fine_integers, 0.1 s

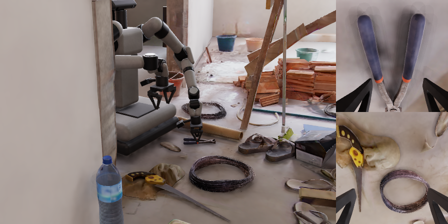R 356 -175 332, -1 1 -100, 0 100 1, 89. L 349 183 30, 8 7 -99, -51 86 2, 65. Camera 1239 -1474 866, -52 79 -34, 84 55 0
35638,-17491,33184,-73,-31340,-198,8924,34933,18312,2994,-8020,29408,646,6466

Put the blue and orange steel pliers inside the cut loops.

35640,-17293,33382,-73,-31340,-198,8924,35409,18139,2425,-8103,29254,353,6565
